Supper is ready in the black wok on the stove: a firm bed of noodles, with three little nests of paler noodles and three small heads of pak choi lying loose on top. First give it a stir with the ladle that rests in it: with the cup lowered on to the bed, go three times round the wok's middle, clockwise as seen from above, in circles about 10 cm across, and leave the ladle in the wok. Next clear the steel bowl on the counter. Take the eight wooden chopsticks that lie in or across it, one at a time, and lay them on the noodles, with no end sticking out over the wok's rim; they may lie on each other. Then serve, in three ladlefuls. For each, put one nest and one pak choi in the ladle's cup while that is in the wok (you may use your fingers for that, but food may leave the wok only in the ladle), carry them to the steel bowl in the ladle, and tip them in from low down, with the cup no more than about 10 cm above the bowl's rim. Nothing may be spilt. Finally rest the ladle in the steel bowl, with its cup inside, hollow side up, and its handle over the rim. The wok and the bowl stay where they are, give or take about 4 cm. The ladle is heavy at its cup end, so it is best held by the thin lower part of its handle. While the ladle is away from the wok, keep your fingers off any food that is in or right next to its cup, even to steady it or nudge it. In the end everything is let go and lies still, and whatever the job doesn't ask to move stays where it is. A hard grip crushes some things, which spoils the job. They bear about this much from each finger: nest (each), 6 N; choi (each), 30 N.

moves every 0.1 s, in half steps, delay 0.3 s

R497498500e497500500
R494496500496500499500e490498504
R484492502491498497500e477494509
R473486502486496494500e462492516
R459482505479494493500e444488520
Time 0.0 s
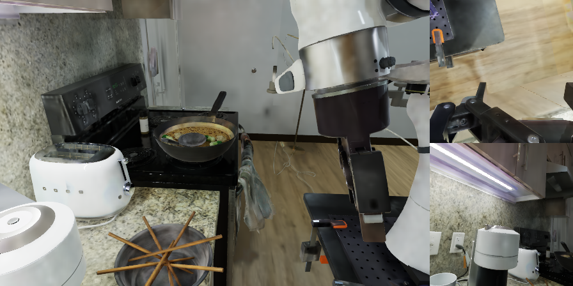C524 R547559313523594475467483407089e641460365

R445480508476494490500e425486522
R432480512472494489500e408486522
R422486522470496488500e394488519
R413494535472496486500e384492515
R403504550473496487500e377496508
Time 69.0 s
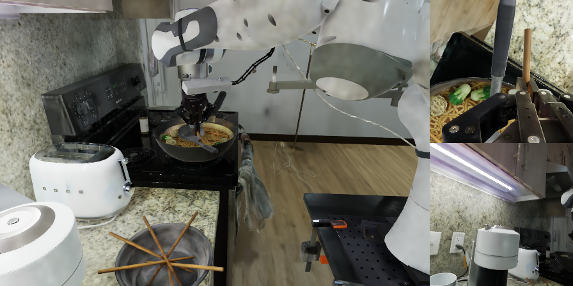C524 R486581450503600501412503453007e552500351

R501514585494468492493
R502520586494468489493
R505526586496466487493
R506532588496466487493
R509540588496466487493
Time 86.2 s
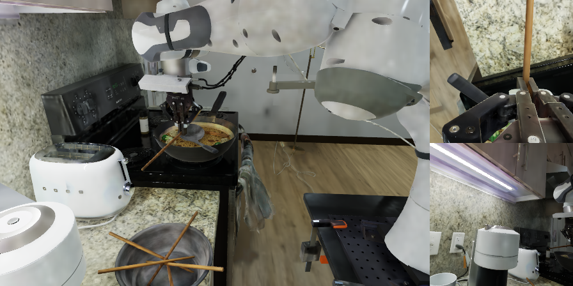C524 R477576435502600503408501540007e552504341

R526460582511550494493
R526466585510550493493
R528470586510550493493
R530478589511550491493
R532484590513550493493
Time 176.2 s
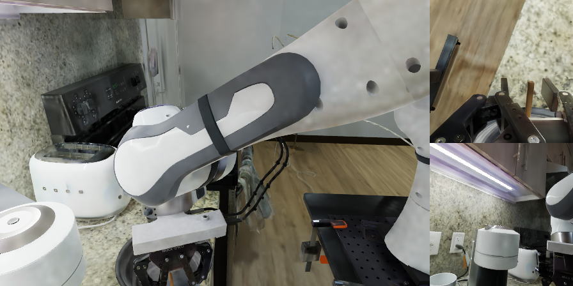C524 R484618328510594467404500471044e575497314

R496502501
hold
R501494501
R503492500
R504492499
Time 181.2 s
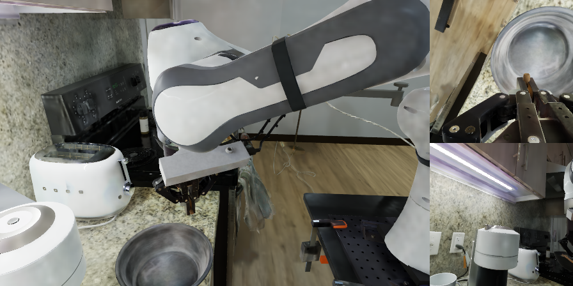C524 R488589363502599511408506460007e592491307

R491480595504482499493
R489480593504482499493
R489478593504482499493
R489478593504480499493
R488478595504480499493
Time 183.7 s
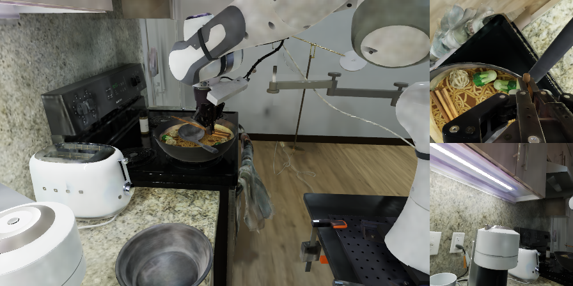C524 R497583454508597521432521429007e561489346

R506506599506480494493
R508506600507480493493
R509508602507480493493
R509510602507480490493
R509512605507480490493
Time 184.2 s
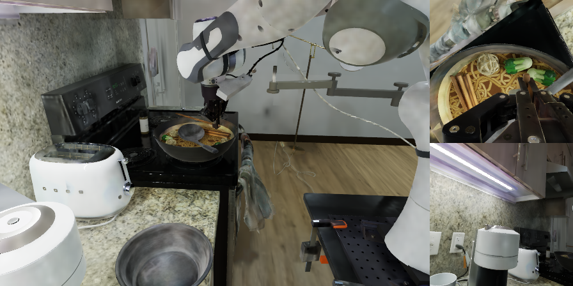C524 R503584471508597523439523424007e557490357

R511514606507480490493
R512516607508482489493
R512528605508482489493e468554564
R509536599508482489493
R501534576507484490493
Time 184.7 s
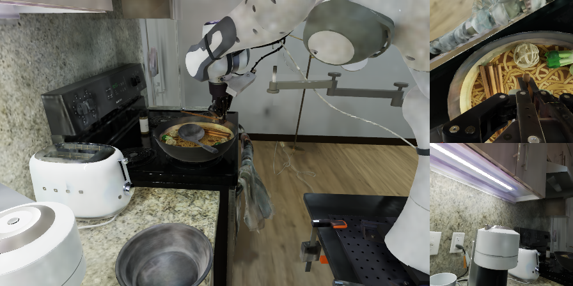C524 R508586488508597524445525420007e555492367

R491546558506488491493
R483552543506490494493
R480556534506490494493
R482550530504490496493
R483546526504492496493
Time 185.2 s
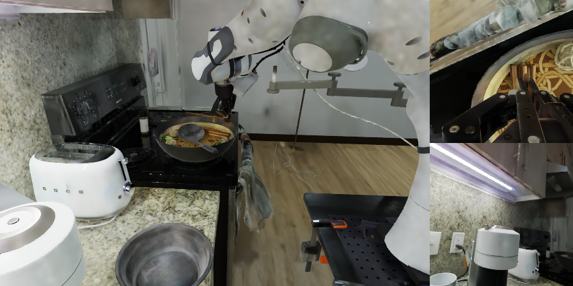C524 R513590499510596526450528418007e553497375

R482540524503494497493
R482538521504494499493
R482536521504494499493
R483536520504494499493
R485536519503494497493
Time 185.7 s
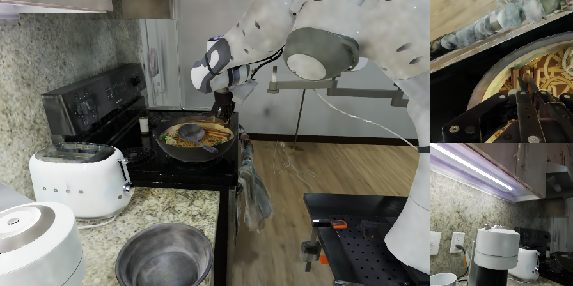C524 R513596500511596527451529417007e551500377

R485534519503494497493
R485528519503494497493
R485524519504494499493
R485520519504494499493
R485518519501494499493
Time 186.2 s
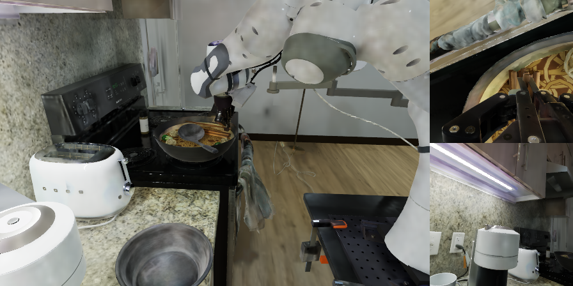C524 R513600500511596527451529418007e550502378

R486518517501494499493
R486518517501494499493
R489516514503494497493
R492512511
R494506509
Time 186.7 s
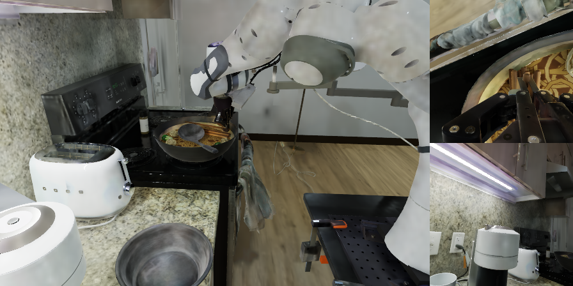C524 R512600501511596528452529417007e550503378

R497502503
hold
R501494499
R501494499
R503494497
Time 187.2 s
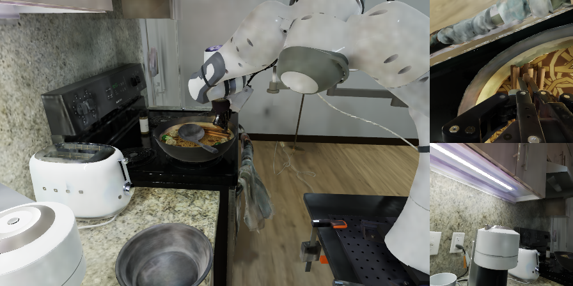C524 R510603503512595529455531417007e548506379

R503496497
R501496496
R501496496
R501496496
R501496496
R500496494
R500498494
R503498494
R503500494
R503502494
R503502494
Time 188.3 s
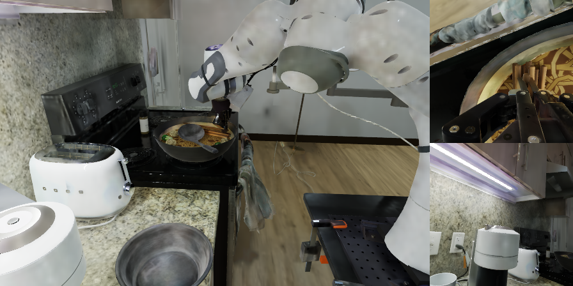C524 R510602503511595529454531417007e548506379

R503502494
R503502494
R501502496
hold
hold
hold
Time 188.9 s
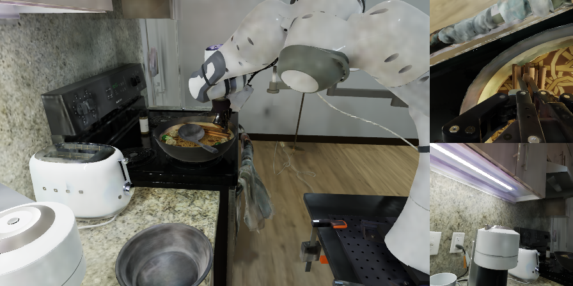C524 R511602503511595529454531417007e549505379

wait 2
R500500500500500500515
R500500500500500500515
R500500500500500500515
R500500500500500500506
hold
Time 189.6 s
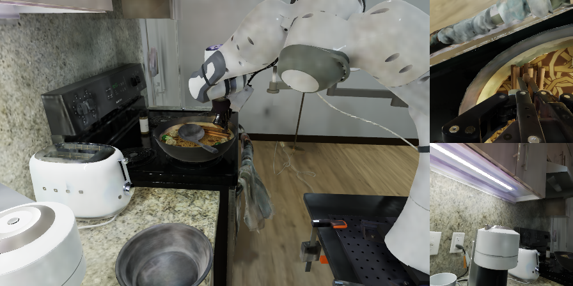C524 R511602503511595529454531417016e549505379

hold
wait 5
R491456483500504506500
R483412466499508510500
R468380438499514518500
R460368413499522527500
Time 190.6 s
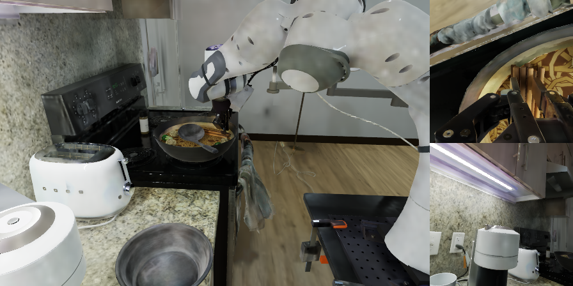C524 R510602503511595529454531417022e550503377

R455374391496526533500
R455388380495530537500
R455396377492532540514
R454398379490532541514
R451396382492532542511
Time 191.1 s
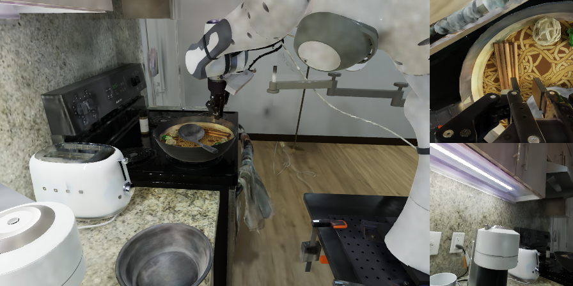C524 R502579490499596529442523422022e556492366

R448392384492532542500
R461420420493524533500
R477448455496518521500
R489472489499512513500
R494482509503510508500
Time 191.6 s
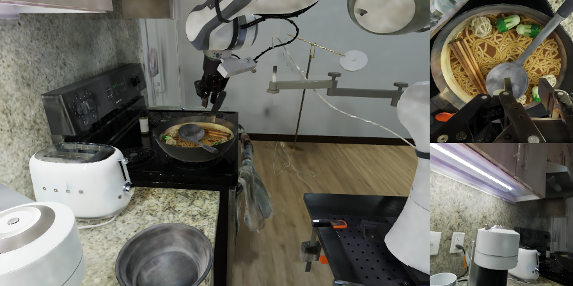C524 R493561467482595525427504432036e567480353

R492480511504506507500
R489476511506506506500
R489478509506504506500
R489482506
R490490501
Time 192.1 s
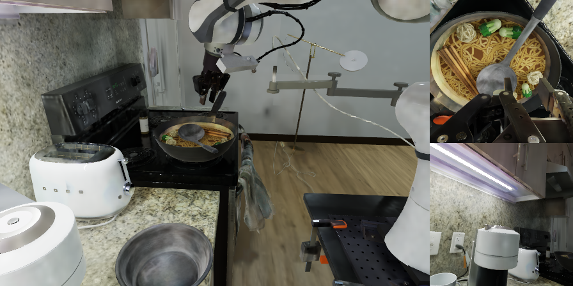C524 R493560465479595524424500435036e571478350

R494496500
R497498503
hold
hold
hold
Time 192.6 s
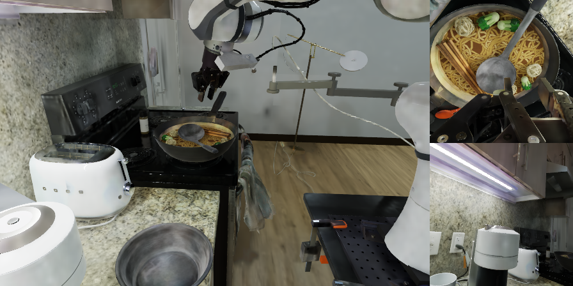C524 R492558465477594525424499435036e571478350

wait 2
R504514507490514499500
R509528511480526497500
R511540514472538497500
R510546518467542496500
R510548518467544496500
R507548515466546495500
R506548514467546493500
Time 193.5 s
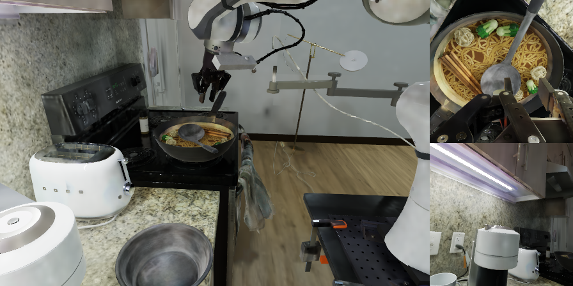C524 R493561467480596520416493446036e569479353

R506548514469546492500
R506548514467546490500
R506548514469548489500
R506546514469548486500
R506546514470548485500
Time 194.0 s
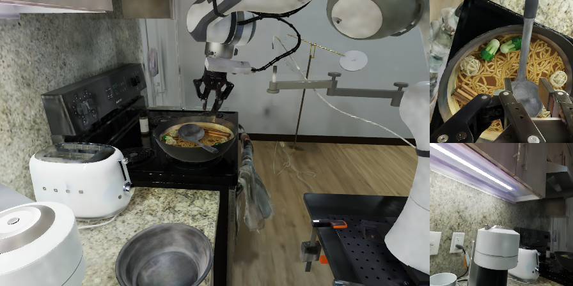C524 R496570470486599504403487477036e562484363

R506546514469546483500
R506548514470546482500
R506548514472546480500
R506546514473548479500
R506546514472546478500
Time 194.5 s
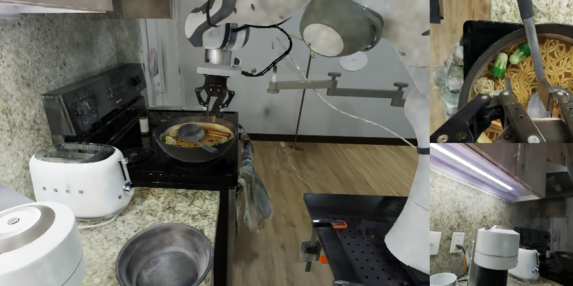C524 R498578473492599488401493509036e556491374

R506544514473546476500
R506544514473546473500
R506544514473546473500
R507550510474544472506
R509556508476544470506
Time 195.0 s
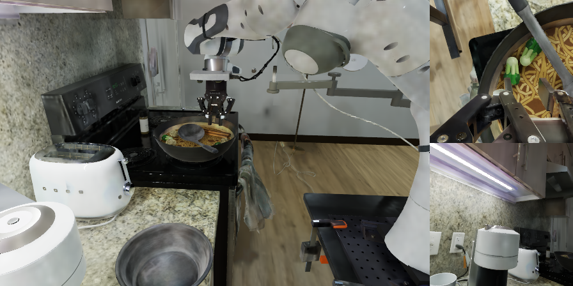C524 R501586475498597475407507536036e553499386

R506558497481532476500
R501556490487520485500
R498546482491510489500
R497530480493506493500
R497520480496504496500
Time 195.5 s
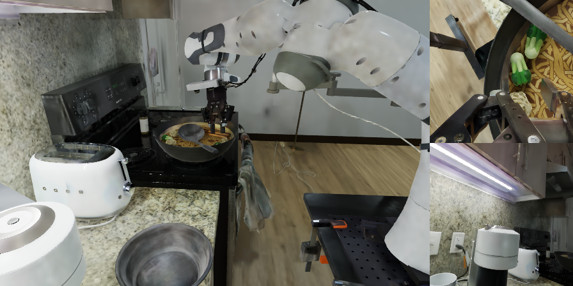C524 R503595477503593463421525556042e553509398

R497516483
R498516482
R498518482
R500522480
R501524482
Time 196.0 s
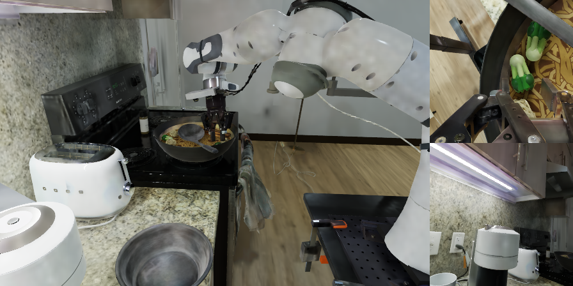C524 R503602476505592461423529557042e551513399

R503522483
R503516486
R501510487
R500506489
R500504489
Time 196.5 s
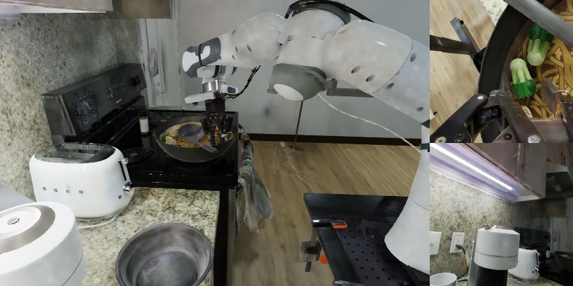C524 R503604474506592460423530557042e551514398

R501504490
R500502492
R501500493
R501500493
R501500493
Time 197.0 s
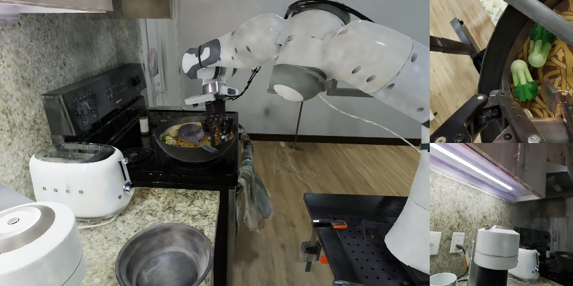C524 R503605474506592460424530557042e550514397

R500500494
R499500496
hold
hold
R500500497497500500487
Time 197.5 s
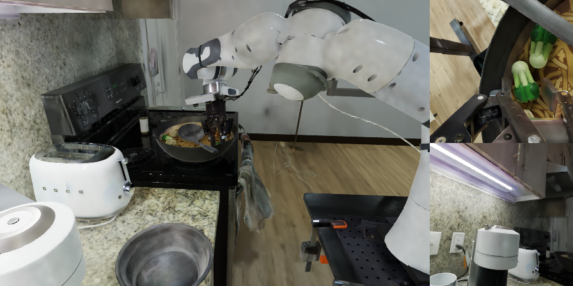C524 R503605473505592460424530558042e550514397

R500500497497500500487
R500500497499500499490
hold
hold
hold
hold
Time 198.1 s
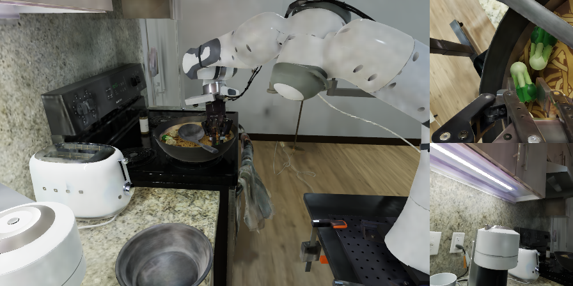C524 R503605473505592460424530558030e550514397

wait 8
R501498504
R501500504
R501500504
R501500504
R501500504
R501500504
R501500504
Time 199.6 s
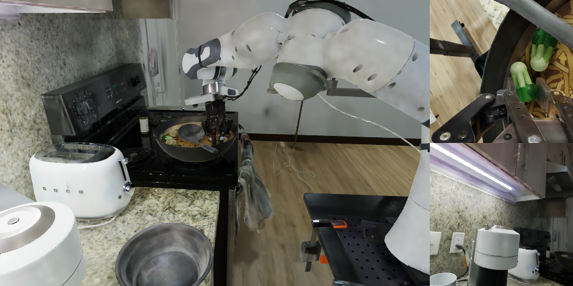C524 R503605472505591459424530558030e551513397

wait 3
R494454506504496504500
R487408510506490506500
R470408524513478513500
R455422537517466520500
R448456544520458522500
R444486554524452521500
R444502560527450518500
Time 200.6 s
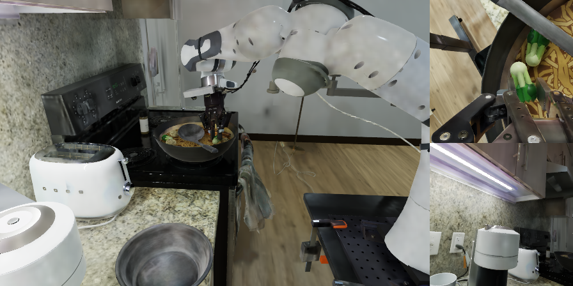C524 R501597475505593463421526555030e551512397

R441510563528448517500
R438514566530446515500
R438514566530446512500
R437514567531446511500
R438512568530446510500
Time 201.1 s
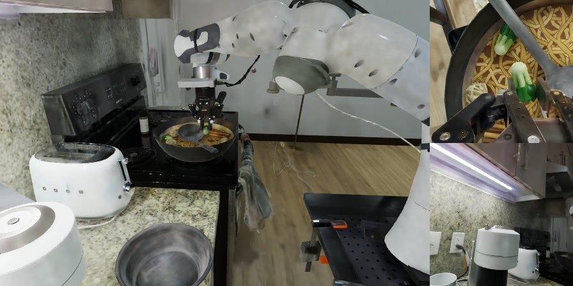C524 R490592485501598479405507532030e552512399

R454512550523460505500
R459520547521464504500
R462526541520466503500
R464530540520466503500
R471534530516474501500
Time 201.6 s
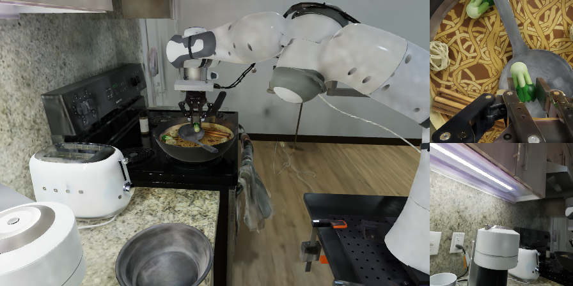C524 R481594494498600493400499507030e551517401

R480534520511482500500
R486532514508488500500
R489530511506490500500
R489526509504490501500
R489526509504492501500
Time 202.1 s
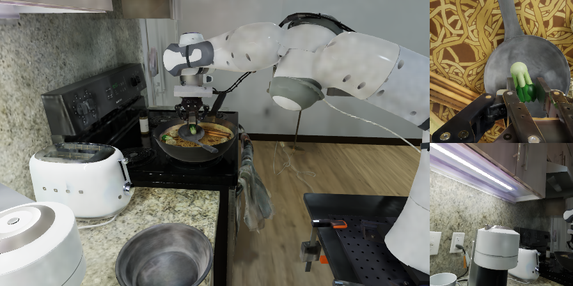C524 R477598498498600500400498496030e551521403

R489526509504492501500
R490522507504492501500
R489516506504492501500
R489510506504492501500
R489508506504492501500
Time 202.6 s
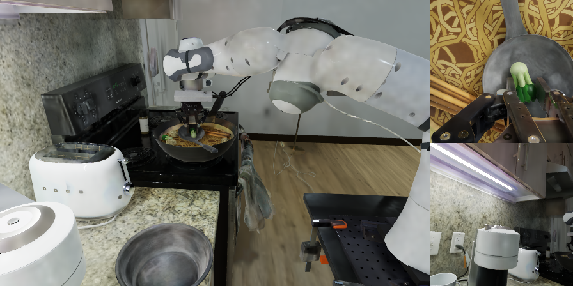C524 R477602499498600500400498495030e551523404

R489508506504492501500
R489508506504492501500
R492508506503494503500
R494506503
R497506503
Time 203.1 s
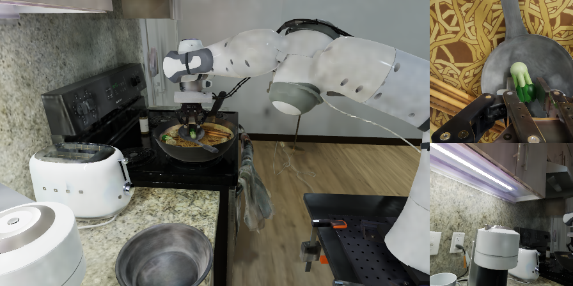C524 R477603499498600501400498493030e551524404

R497506503
R499506501
R500506500500502500512
R500504500500502500512
R501502499501500499510
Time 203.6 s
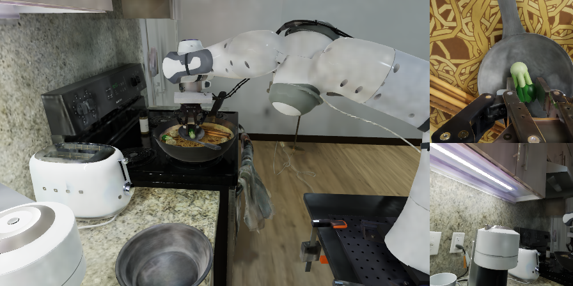C524 R476603500497600501400497491030e551524404

hold
R501492499
R500492497
R501492496
R501494496
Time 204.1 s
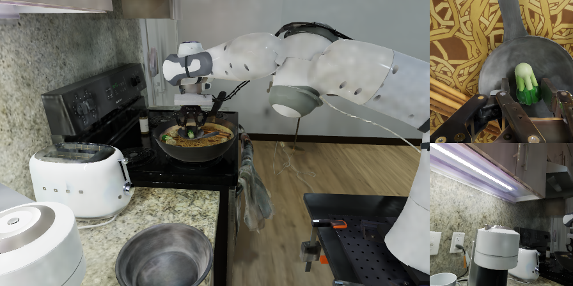C524 R476604500497600502400497491042e551525404

R501496496
R503498497
R511460480501498501500
R517424463507492501500
R525430435516484504500
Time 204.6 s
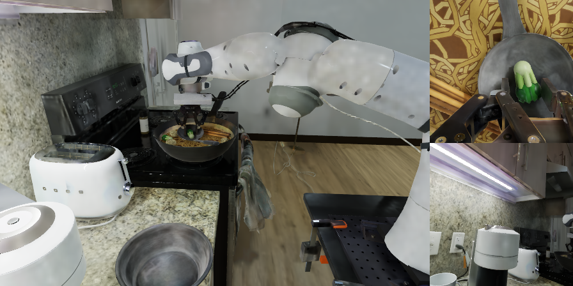C524 R475604500497600503400498491042e550523401

R530452409520480505500
R543490388523476505500
R554520382523476503500
R556526409516482501500
R553534426513484501500
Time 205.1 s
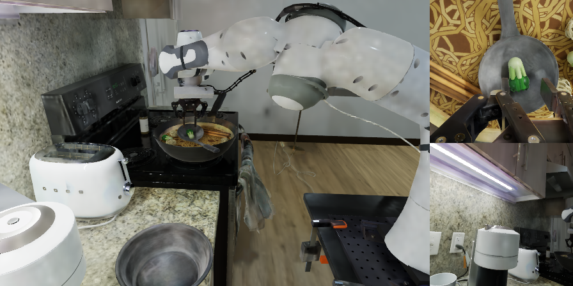C524 R475593493494599515402497481042e547515387

R545534446511486503500
R536532457510486504500
R525530472504490504500
R514528480500494506500
R504524490497496506500
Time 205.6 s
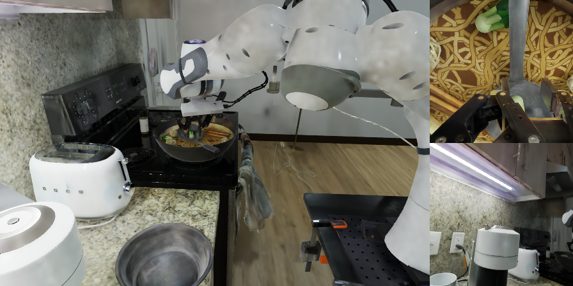C524 R481600481493596527405502470042e546509365

R500520497497498506500
R496520499497498506500
R494520500497498506500
R494522503497498506500
R494520506
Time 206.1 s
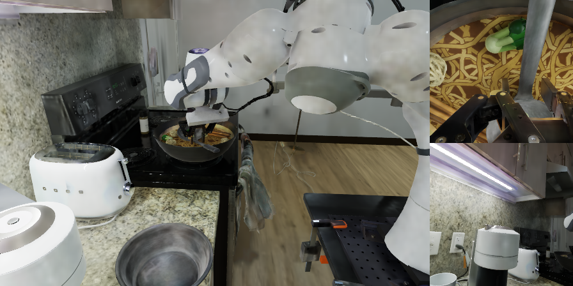C524 R483604479493596528405502469042e546509362

R494516506
R494512506
R493508504
R492506503
R493506501
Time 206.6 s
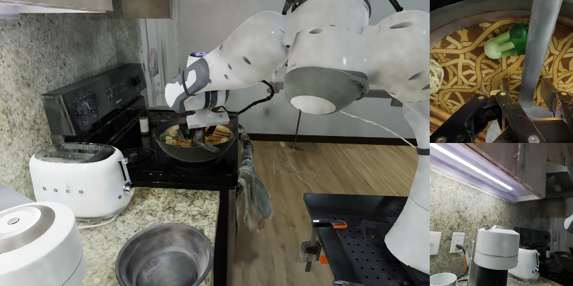C524 R483606479492596527405501469042e545510363

R494502500
R496500499
R494500497
R496500496
R499500496
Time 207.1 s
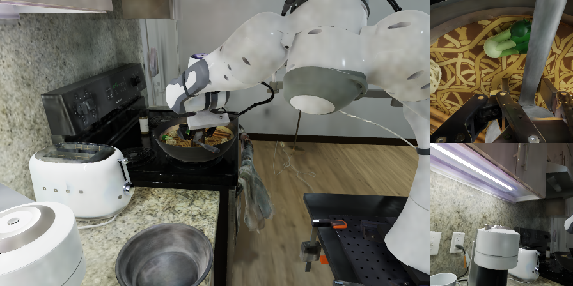C524 R483607480491596528405500468042e545510363

R499500496
hold
hold
hold
hold
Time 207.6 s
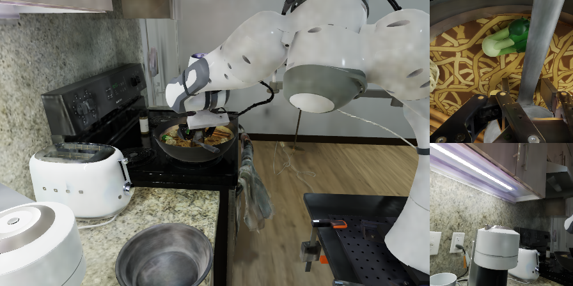C524 R482607480490596527405499468042e546510364

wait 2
R501500499500500497460
R501500499500500497460
R501500499500500497461
R504502499500500497471
R504504499500500497481
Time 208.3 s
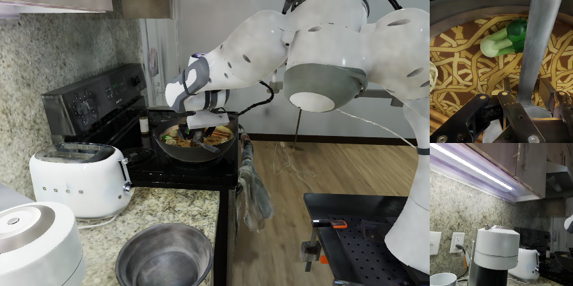C524 R482607480490596527405499468033e546509364

R504504499500500497481
R504504499500500497481
R504504499
R504504499
R504504499
R504502499
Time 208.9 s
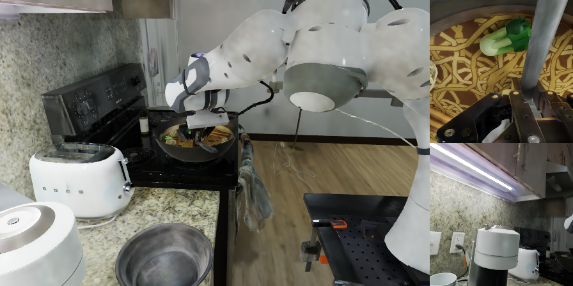C524 R482607480490596527405499468019e546509364

R508470500499490490490
R516438501500480483490
R520430503498468476490
R517424508500460475490
R514428511497456475490
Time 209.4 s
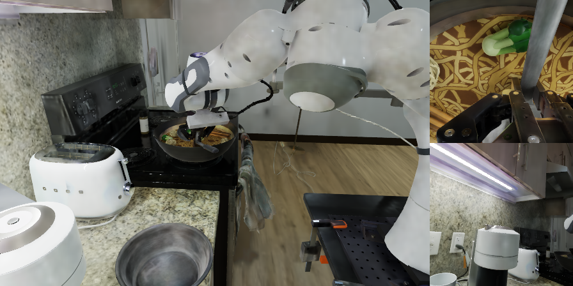C524 R483606479494596526407504464019e546509364

R514432514497454475490
R511436517494454475490
R511438520494454475490
R510438521491454475490
R510438521491454475490
